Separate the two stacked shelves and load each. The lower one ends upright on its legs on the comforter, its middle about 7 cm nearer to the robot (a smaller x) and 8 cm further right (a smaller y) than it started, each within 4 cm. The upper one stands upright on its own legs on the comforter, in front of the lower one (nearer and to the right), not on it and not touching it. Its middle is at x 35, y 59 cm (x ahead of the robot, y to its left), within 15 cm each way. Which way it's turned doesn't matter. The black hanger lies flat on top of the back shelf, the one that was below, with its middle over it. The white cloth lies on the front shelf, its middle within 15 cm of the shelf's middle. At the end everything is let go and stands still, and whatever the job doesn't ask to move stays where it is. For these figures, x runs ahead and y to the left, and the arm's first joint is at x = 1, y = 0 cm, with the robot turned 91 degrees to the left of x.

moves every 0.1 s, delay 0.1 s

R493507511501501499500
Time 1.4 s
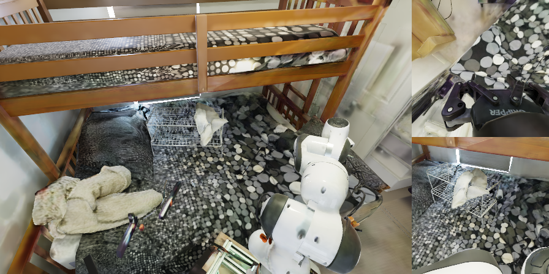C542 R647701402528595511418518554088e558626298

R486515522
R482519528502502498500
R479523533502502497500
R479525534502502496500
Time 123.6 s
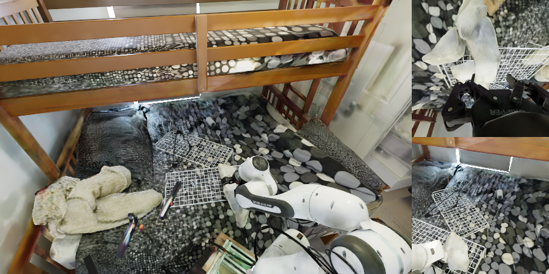C542 R531734408477590537403483481088e595634287

R497525513499503498500
R497520510499503498500
R496515509
R496512509
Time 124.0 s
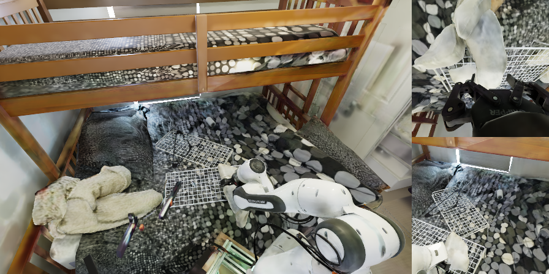C542 R531741410478590537403484482088e590630295

R495510509
R495510509
R495510509
R495509508
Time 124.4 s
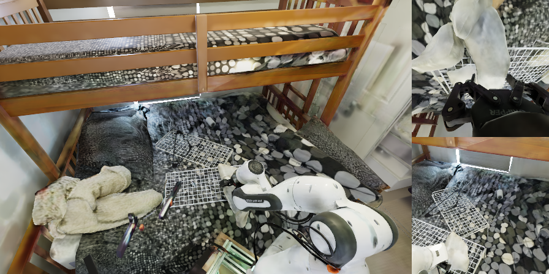C542 R530744411478590537403484483088e587629298

R496506507
R496504507
R497502506
R497501506
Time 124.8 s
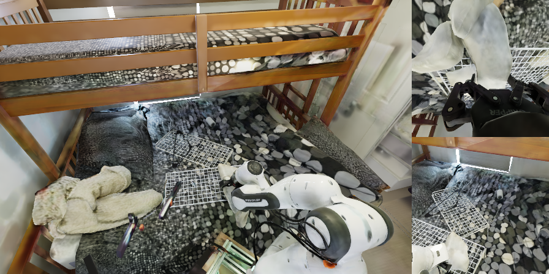C542 R530746412479591537403484483088e586628300

R497501505
R497500505
R497501504
R498501503
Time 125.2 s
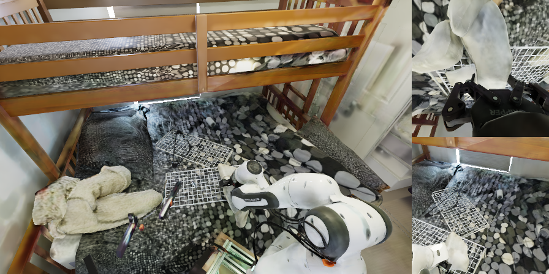C542 R529746413479591537403484484088e585628301

hold
hold
hold
hold
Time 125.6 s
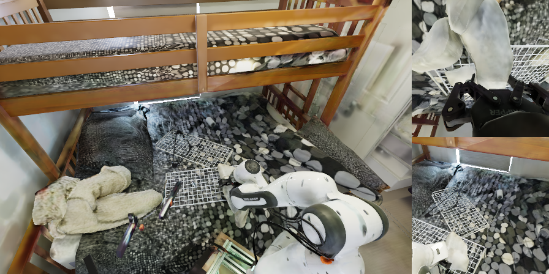C542 R529746414480591537402485484088e585628303

R501499499
hold
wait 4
R501499499500499500460
R501499499500499500460
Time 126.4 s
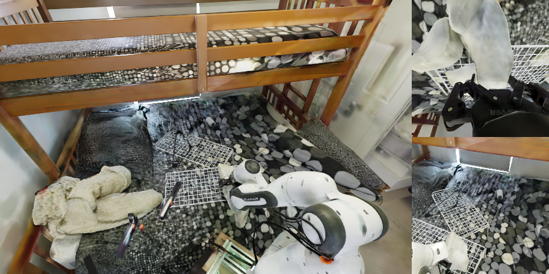C542 R529746414480591537402485484086e585628303

R501499498500499500460
R501502497500499500460
R500502498500499500460
R500502498500499500460
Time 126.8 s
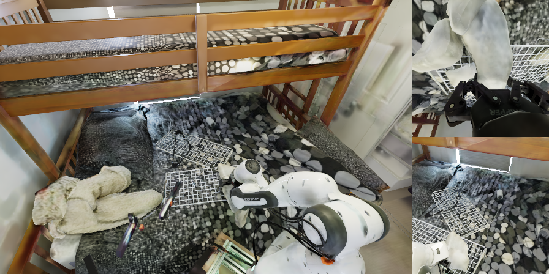C542 R529745414480591537402485485076e585628302

R500502498
R500502498
R500501498
R500501498
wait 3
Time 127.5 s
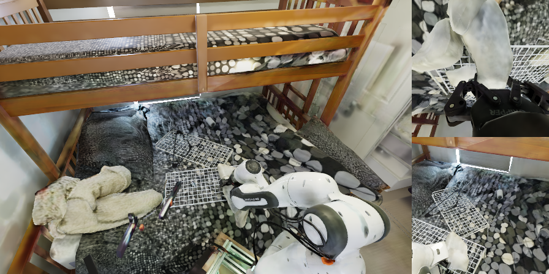C542 R529746413480591537403485484076e585628302

hold
R495491499
R490482499
R477476497
R465472497
R465474499
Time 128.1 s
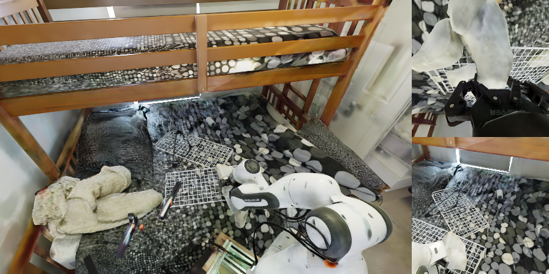C542 R526744412479591536403485482076e586628301

R460480500500503500490
R459487501499504500490
R460491502499504500490
R464498504499504500490
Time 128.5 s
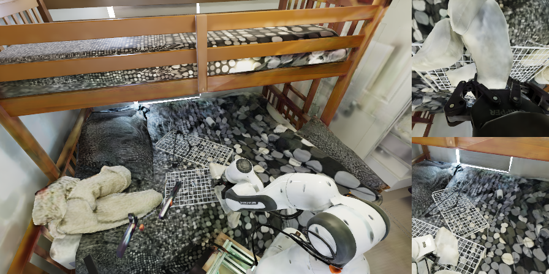C542 R515739410478590537403484481076e585628300

R469503505499504499490
R473505507499504499490
R475505508500504500490
R478503509500503501490
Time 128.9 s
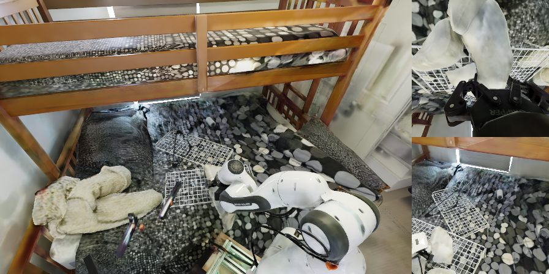C542 R508741408479591535403485481076e582627303

R481503509501503501490
R484503509501503501490
R485504509501503501490
R486505509501503501490
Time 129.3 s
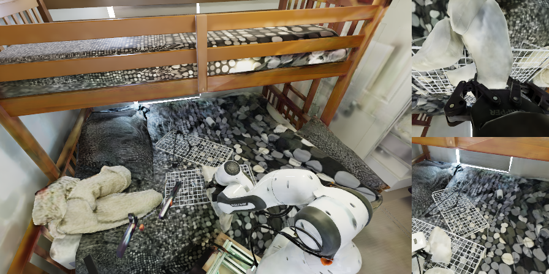C542 R506743408480591535403486481076e579627306

R487504509501503501490
R488502509501503501490
R489499509501503501490
R489497509501503501490
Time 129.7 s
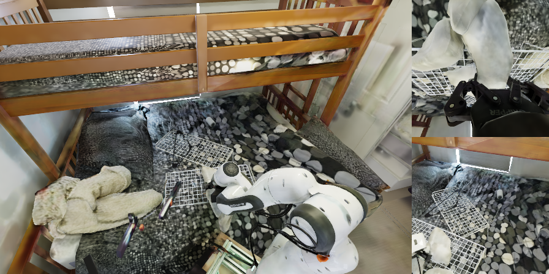C542 R505745408480591535403486481076e577626308

R490497508501503501490
R490497508501503501490
R491498507501503501490
R495499506
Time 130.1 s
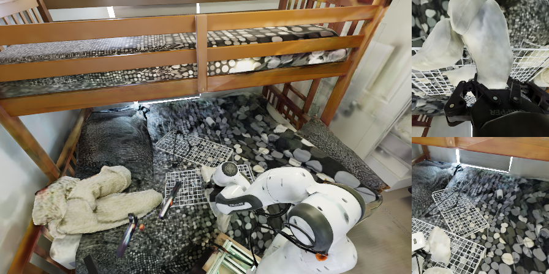C542 R503745409479591536403485483076e575626308

R499500504
R502500503
R503499501
R503498500
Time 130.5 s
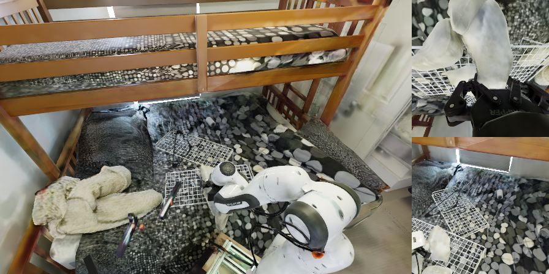C542 R502745410480591536402485484076e574626310

R502498499
R501498499
R500498499
R500498498
R500498498
R500498498
R501499499
R501499498
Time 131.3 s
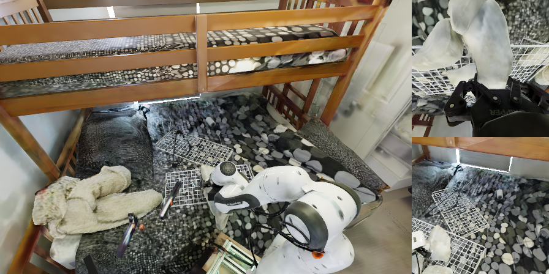C542 R502744410480591537402485484076e574626309

hold
R501501498
R501501498
R501501498
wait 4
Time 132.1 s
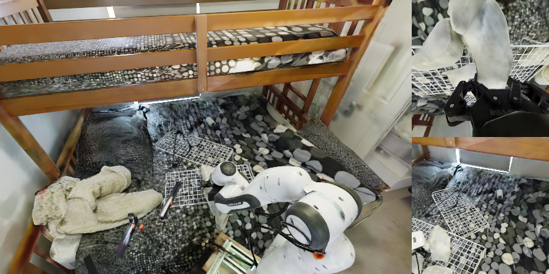C542 R502744410480591537402484484076e574626309

R501501500500500500514
R501501500500500500512
R501500500500500500512
R500500500500500500506
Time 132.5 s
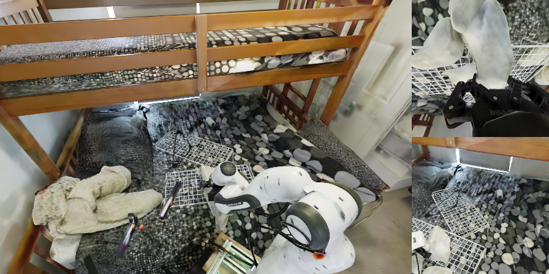C542 R502744410480591537402485484085e574626309

hold
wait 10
R504485495
R508469489
R517454498498504499500
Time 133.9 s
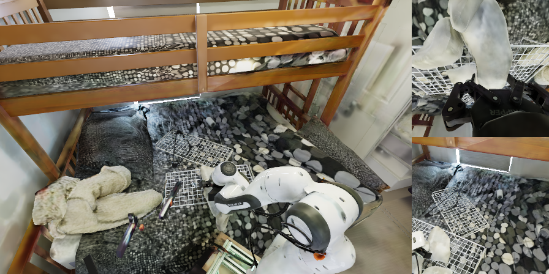C542 R502743410480591537402485484088e575626308

R524443508496507498500
R524454523495509497500
R521471535494511498500
R517489542492511498500
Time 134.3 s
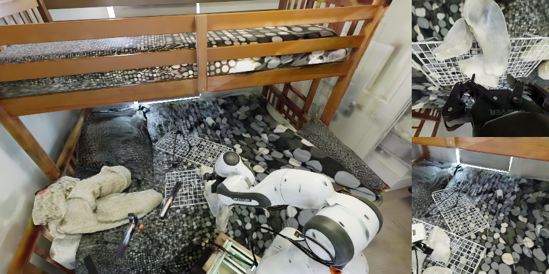C542 R510730413485592536401487491088e583628301

R509500535493508498500
R506506539492508497500
R504508542492508497500
R506507548492509497500
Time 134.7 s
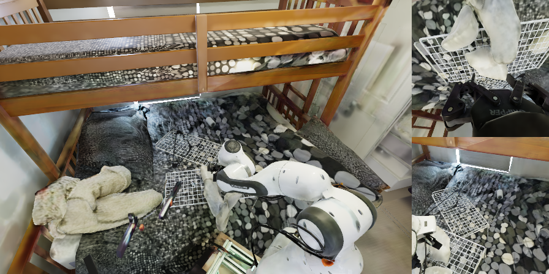C542 R516728422491594533401489502088e579627306

R503506540493507498500
R503506542493507498485
R503507543493507498485
R505507548492508498489
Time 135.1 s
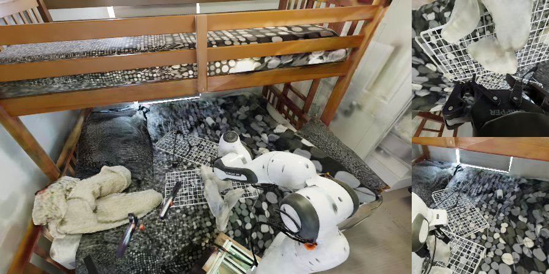C542 R520729434496596529401492513079e572626314

R502506540493506499500
R503506543494506499490
R504507544494506499489
R506507549493508498490
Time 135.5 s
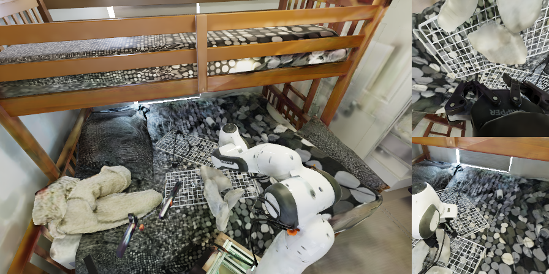C542 R524730445500597525403494522068e564627323

R503506541494506499500
R503507543494506499489
R503509545494506499489
R505509549494507499490
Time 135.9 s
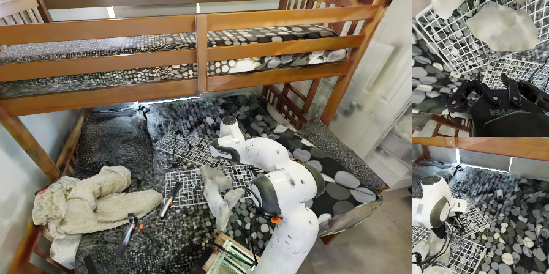C542 R529731455503598520405497531057e557630332

R502509542495505500500e477521541
R502514542495505500490e479525543
R500518541495504501489
R499520540495505501492
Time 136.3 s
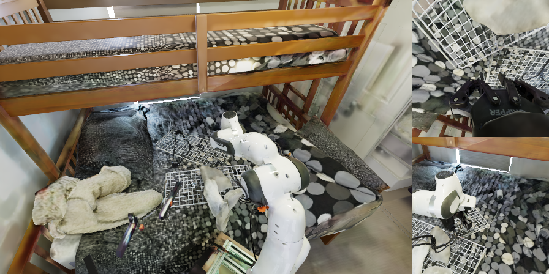C542 R534732466507598517408500538044e552635342

R497520537496504501500
R492522530496502502500
R489522523497500502500
R487521517497499503500
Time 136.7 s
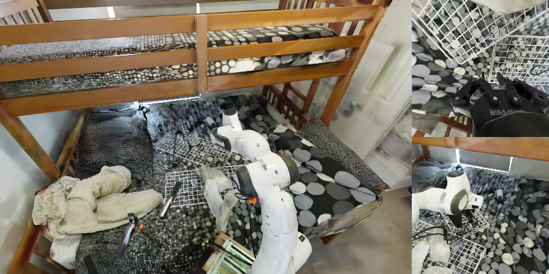C542 R538737475509599514410502544041e548641350

R486518513498499503500
R486515511498499503500
R487513510498498503500
R487513510498498504500
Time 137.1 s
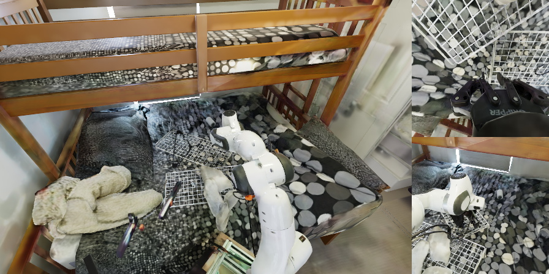C542 R538741478510599513411503545041e547644354

R487514510498498504500
R487513509498498504500
R486511508499498503500
R485509506499498503500
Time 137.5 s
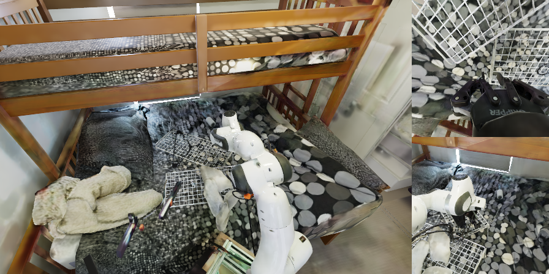C542 R539744479510599513411503545041e546645356

R485507505499498504500
R485506505499498504500
R486505505499498504500
R486505505499498504500
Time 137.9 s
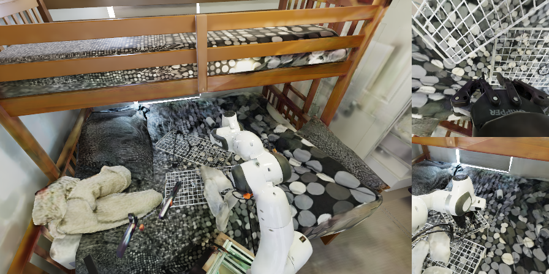C542 R538744479510599512411503545041e546646357

R488505505499498503500
R493504503
R497503502
hold
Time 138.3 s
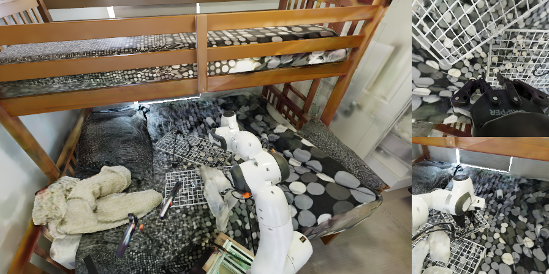C542 R535746481507599512410501544041e545647358

hold
R500498498
R500498498
R500499498
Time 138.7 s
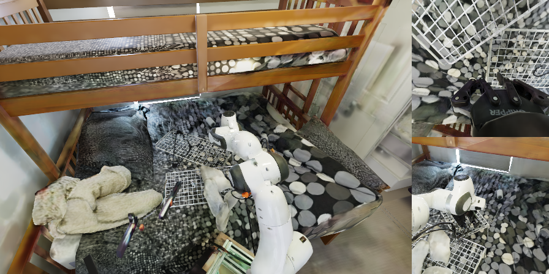C542 R535746481507599512410501544041e545648359

R500499498
R500499498
R500499498
R500499498
R500499498
R499513500497500501500
R499526501494501503500
R500526503495501503500
R501530508496501502494
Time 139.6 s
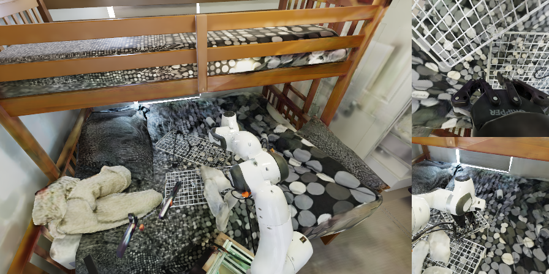C542 R534748479505600508410501544041e545649359

R501530510497500501494
R499528509
R499521508
R499518508
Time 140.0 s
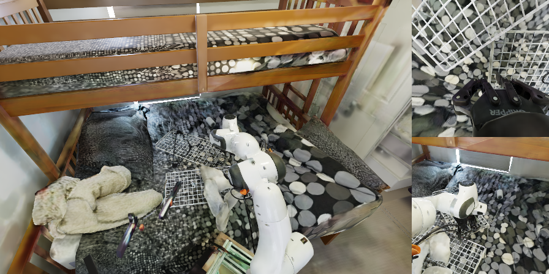C542 R535756480503600504411501545034e545652363

R500515508
R500514509
R501514509
R501513510
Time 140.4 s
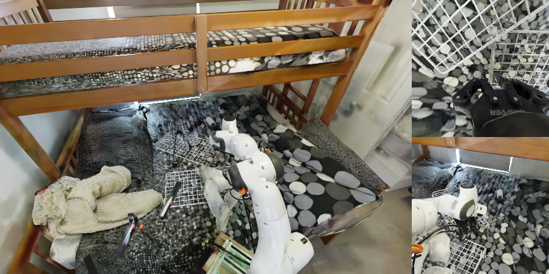C542 R534760479503600503410502545034e544654365

R500513510502500500495
R500514510502500500495
R500514510
R500511511502500500470
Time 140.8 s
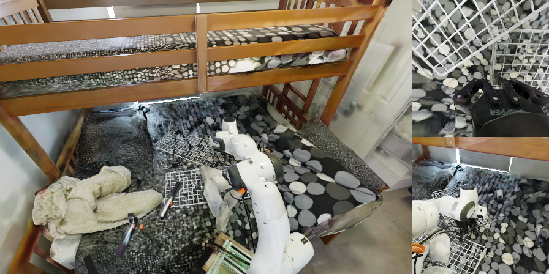C542 R534762479503600502411502545029e544655366

R500508511502500500470
R500506511503500500474
R501505510503500500484
R505505508502500499493
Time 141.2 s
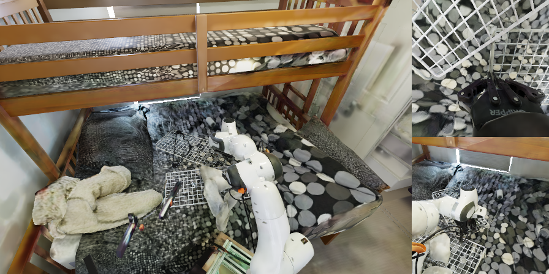C542 R533764480503600502411501545007e544656366

R505505508502500499493
R505505508502500499493
R504505508
R504505507
R503505506
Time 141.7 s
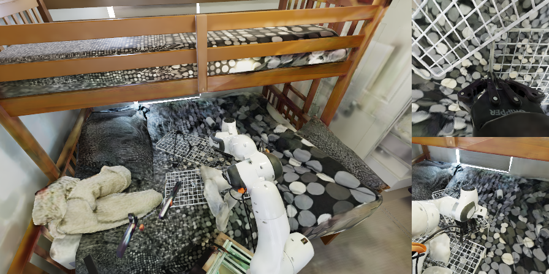C542 R534764480503600503411501545007e544656366

R503505506
R503505505
R502505505
R502505504
R502505504
R502505504
R502505504
R502505504
R502505504
R502505504
R502505504
R502505504
R502505504
R502505504
R501504507
R500503511501499499493
R499502517501498499493
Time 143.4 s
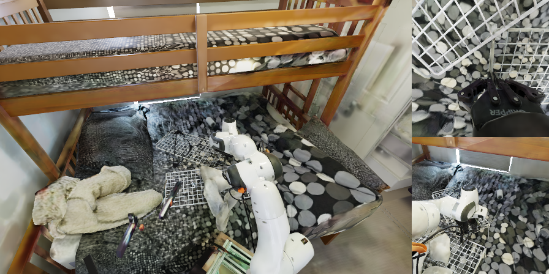C542 R534764481503600503410501544007e544657367

R497501522501497500493
R494501526500496500493
R491501529499495500493
R488501530499495500493
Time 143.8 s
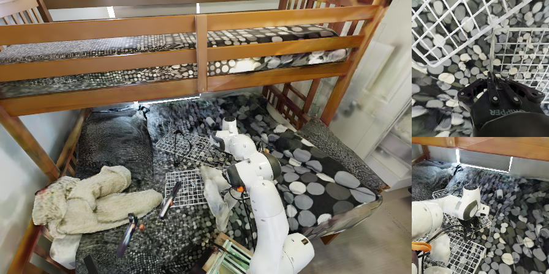C542 R536764487503600505409501542007e544660370

R486501529499495500493
R485501523499496501493
R484501519499497501493
R484502516499497501493
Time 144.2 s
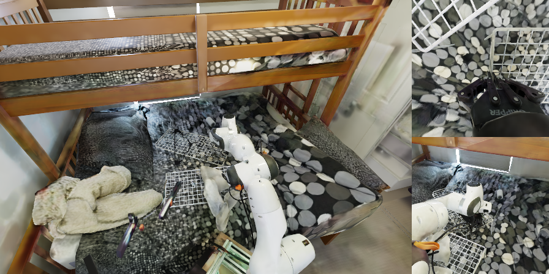C542 R535764495504600505407502538007e545668375

R484502514498497501493
R485502513498498501493
R485502509
R485502509499498502493
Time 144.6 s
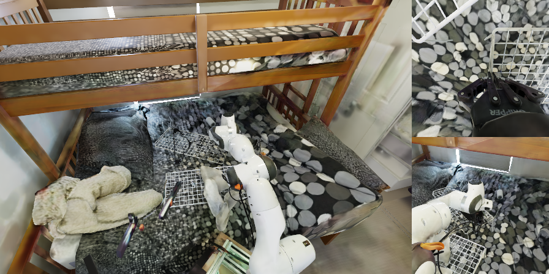C542 R535764499504600505407502536007e545673378

R485503508
R485503509
R485503507
R485503504
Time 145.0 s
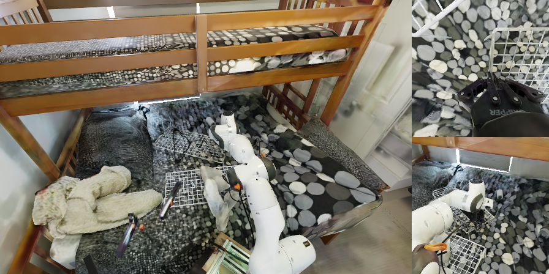C542 R535764501504600505406502534007e546677380

R485503502
R486503500
R486503499
R486503499
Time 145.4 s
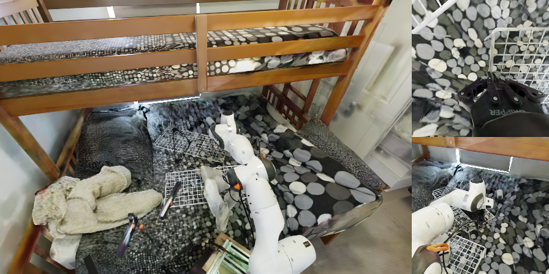C542 R534764502504600505406502534007e546679380

R486503499
R486503499
R486503499
R486503498
R486503498
R486503498
R486503498
R486503498
R486503494
R485503491
R485503489
R485503486
R485503483
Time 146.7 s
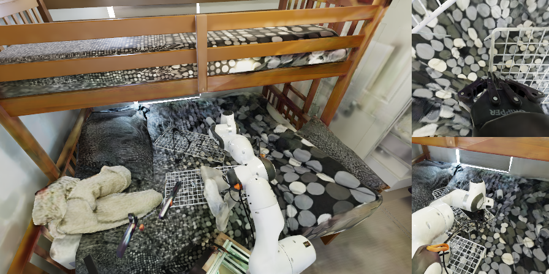C542 R534764502504600505406502534007e546679380

R485503480499501502493
R484503478
R484503478498501501493
R484503478497501501493
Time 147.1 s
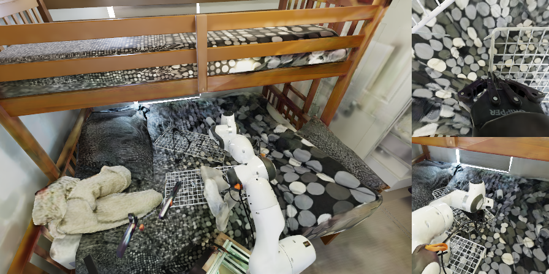C542 R534764502504600507406501534007e546677380

R484503478496501501493
R484503478496501501493
R484503478496501501493
R484503478496501501493
R484503478496501501493
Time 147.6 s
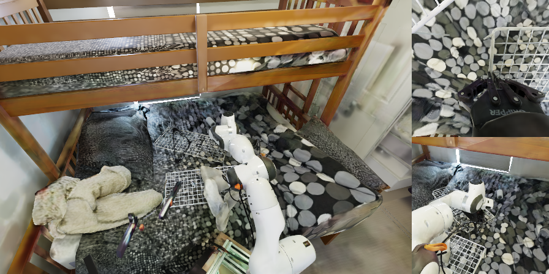C542 R534764502503600508406500534007e546676379

R484503478496501501493
R484503478496501501493
R484503478496501501493
R484503478496501501493
R484503478495501501493
R484503478495501501493
R500500500500500500493
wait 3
R500500500500500500533
R500500500500500500533
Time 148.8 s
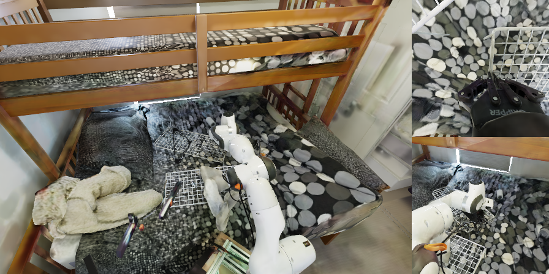C542 R534764502503600508406500534008e546676379

R500500500500500500531
R497498498500500500522
R495495498500500500513
R495494498
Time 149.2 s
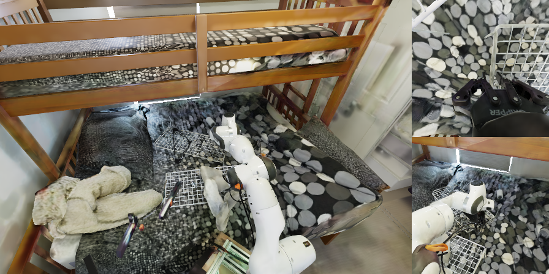C542 R536765503503600509406500535038e546676379

R496495497
R497496497
R499497496
R501497496
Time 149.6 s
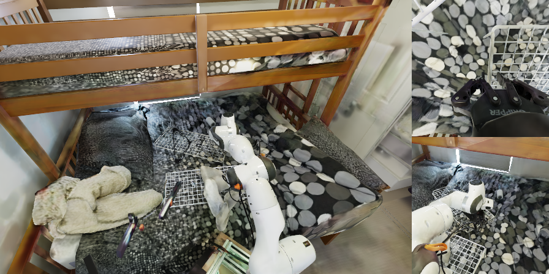C542 R534764503503600509406500534040e546676379

R502498496
R502498496
R501499496
R501490494
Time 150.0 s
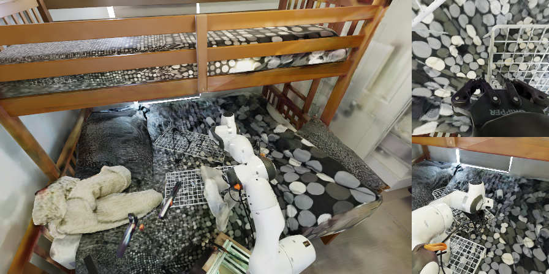C542 R534764503503599510406500534040e546676379

R501480493
R503466489
R506456485
R513448476
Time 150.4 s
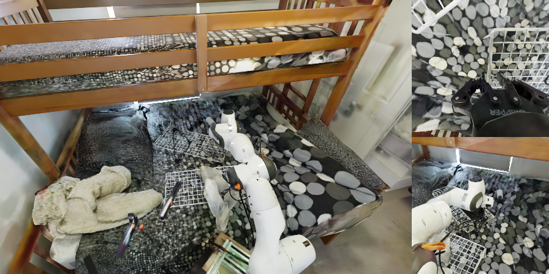C542 R535758502503600509406500534040e546673377

R519445469
R524444462
R527445458
R521463466498498498500
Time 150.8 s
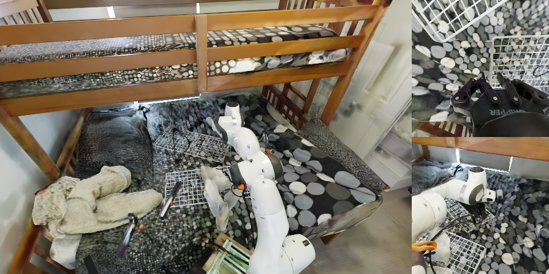C542 R539741497502600509407498537040e548661371

R513481476499497498500
R507497486499497497500
R504506494499497496500
R504507499500497496500
